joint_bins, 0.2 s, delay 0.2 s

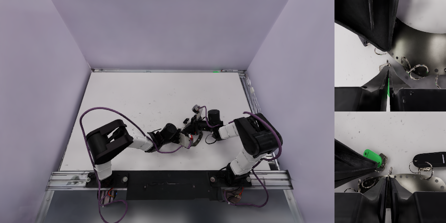R joints 15 99 25 36 -47 3, 271 -100 23, 33 84 -42, 70 -52 -49, 2. L joints -59 107 42 31 -2 46, 255 -59 23, 45 -69 -57, -79 -2 -61, 3. Camera -110 11 854, 52 -1 -86, -1 -100 0

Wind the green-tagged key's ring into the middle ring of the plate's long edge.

128 128 129 128 128 128 0 128 128 128 129 128 128 0
